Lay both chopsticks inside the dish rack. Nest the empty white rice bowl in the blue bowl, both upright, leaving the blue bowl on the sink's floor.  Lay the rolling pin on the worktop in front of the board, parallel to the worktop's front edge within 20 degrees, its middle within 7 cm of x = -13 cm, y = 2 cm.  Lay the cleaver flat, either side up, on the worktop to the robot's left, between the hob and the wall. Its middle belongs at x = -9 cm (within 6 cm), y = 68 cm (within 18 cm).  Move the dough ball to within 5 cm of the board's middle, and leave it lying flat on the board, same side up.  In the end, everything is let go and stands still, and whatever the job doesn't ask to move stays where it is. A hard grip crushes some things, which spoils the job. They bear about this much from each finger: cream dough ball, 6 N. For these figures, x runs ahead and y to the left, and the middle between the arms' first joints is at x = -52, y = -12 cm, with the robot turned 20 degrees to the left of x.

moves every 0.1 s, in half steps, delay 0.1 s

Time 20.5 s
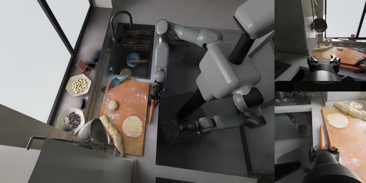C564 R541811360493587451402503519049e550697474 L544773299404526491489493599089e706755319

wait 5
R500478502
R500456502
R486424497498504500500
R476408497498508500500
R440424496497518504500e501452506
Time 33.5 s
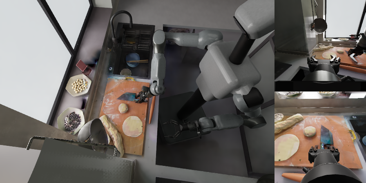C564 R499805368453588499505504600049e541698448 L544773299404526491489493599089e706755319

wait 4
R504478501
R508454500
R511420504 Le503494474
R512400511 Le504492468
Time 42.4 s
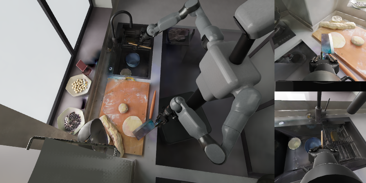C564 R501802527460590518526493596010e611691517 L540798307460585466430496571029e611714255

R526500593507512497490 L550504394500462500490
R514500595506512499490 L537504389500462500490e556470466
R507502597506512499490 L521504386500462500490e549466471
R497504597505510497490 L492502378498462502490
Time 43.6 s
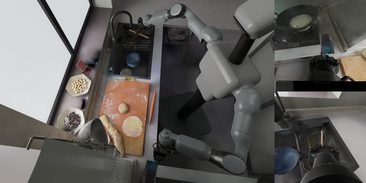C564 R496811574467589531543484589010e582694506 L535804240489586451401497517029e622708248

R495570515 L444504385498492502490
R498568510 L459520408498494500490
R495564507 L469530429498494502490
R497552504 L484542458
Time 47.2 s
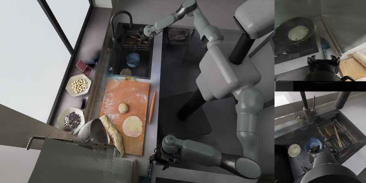C564 R500799520470593523555497583029e604689516 L533787236479585452406496534089e630697243

R498498498
hold
hold
hold
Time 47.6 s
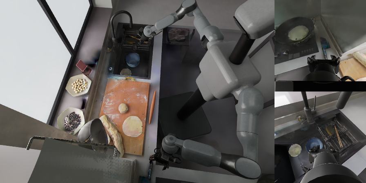C564 R500799520470592523555497583029e604689516 L533787236479585452406496534089e630697243

hold
R496498501e496500499
R484492499502500500500e488498498
R466486497504498503500e477496493
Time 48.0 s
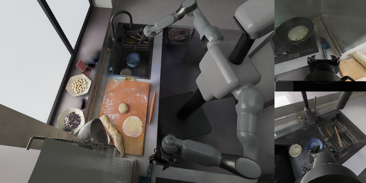C564 R499798520469592523555497583029e602689515 L533787236479585452406496534089e630697243

R447482489503498507500e467498491
R433480480502498509500e458500487
R424486464500498508500e451508482
R421496447498498508500e443518478
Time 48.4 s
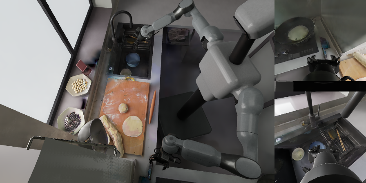C564 R486793516464590524555500584029e595690513 L533787236479585452406496534089e630697243

R426516432496500507500e442528474
R433532419491500506500e443540470
R443550407487502504500e447552469
R456566403483506503500e454564466
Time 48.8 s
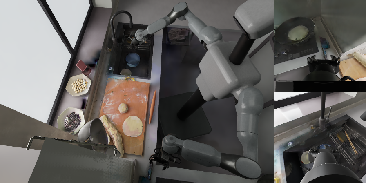C564 R472796502459589520556507583029e585697508 L533787236479585452406496534089e630697243

R475584399480508500500e462574466
R494596407478512498500e474582466
R512604419477516493500e486586467
R529610428475518491500e498588469
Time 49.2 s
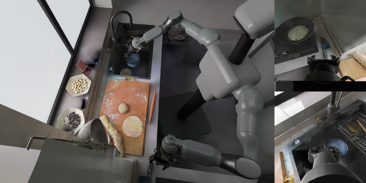C564 R468811485460591510562519576029e580710502 L533787236479585452406496534089e630697243

R540610443477520491500e510584471
R551606457479522492500e519576475
R555596470482520490500e522566480
R551580482485518491500e522554484
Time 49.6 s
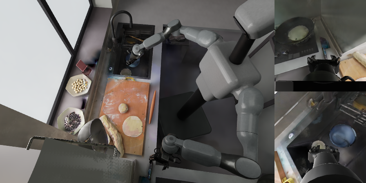C564 R475830477465594501573526563029e582724497 L533787236479585452406496534089e630697243

R541560488489514492500e519540487
R528538493495510495500e512524492
R515518497e507510497
R506506499
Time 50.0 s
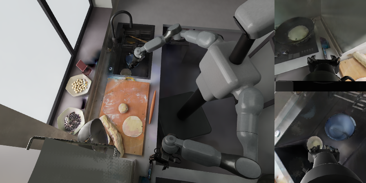C564 R480837476468595500578526556029e584730495 L533787236479585452406496534089e630697243

hold
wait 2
R498520500498498500500
R492536500
R489546502
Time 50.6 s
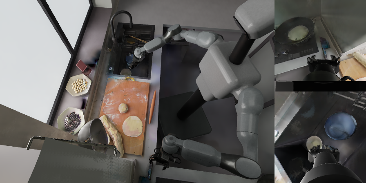C564 R479839476468595499578527556029e584732494 L533787236479585452406496534089e630697243

R488548498
R490540498
R492530498
R494514499500500500470
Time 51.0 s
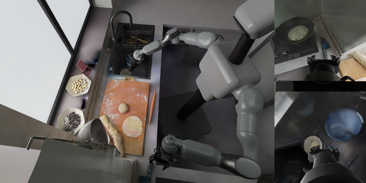C564 R477848477468595499578527556029e581736489 L533787236479585452406496534089e630697243

R496506497500500500470
R498502500500498500481
hold
hold
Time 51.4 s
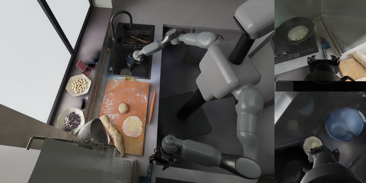C564 R477848476468595499578527556003e581736488 L533787236479585452406496534089e630697243

hold
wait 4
R502480500
R502460500
R496432501
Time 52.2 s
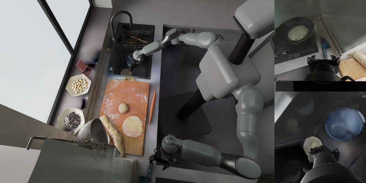C564 R478848476470595499578526557003e581735489 L533787236479585452406496534089e630697243

R487412504
R487400505
R487394505499502504497
R492410519
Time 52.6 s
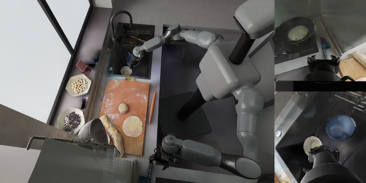C564 R479831476470596499578525557003e584728496 L533787236479585452406496534089e630697243

R496430532
R513460566
R525478589
R528488595504500501497
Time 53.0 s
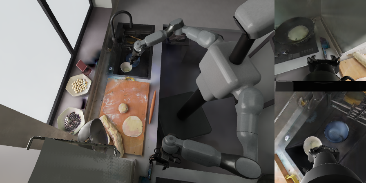C564 R480823483469595498578527557003e587722502 L533787236479585452406496534089e630697243

R525490589
R517490569
R513490558
R517490569500500502497
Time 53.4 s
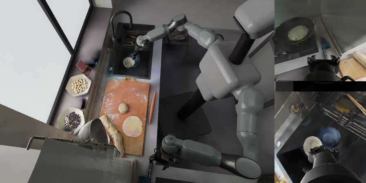C564 R486823499470595499578525558003e592715507 L533787236479585452406496534089e630697243

R524490584
R529492602502500502497
R527494597
R522494574
